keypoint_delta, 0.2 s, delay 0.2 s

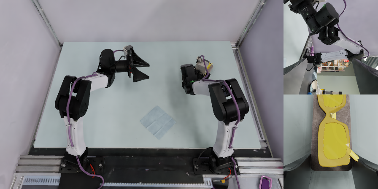R 290 917 622, 52 52 68, 82 -7 -57, 67. L 3 737 560, 100 1 8, 1 -100 2, 87. Camera 944, -2 86 50, 100 2 0

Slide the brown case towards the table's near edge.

R509503487506490491445500547 L500500500
